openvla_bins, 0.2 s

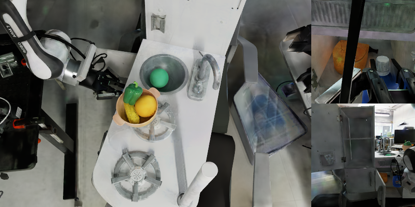R -118 -50 1026, 92 31 25, -17 87 -47, 25. Camera 1038, 0 -46 -89

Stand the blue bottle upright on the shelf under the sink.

144 133 130 125 139 127 1
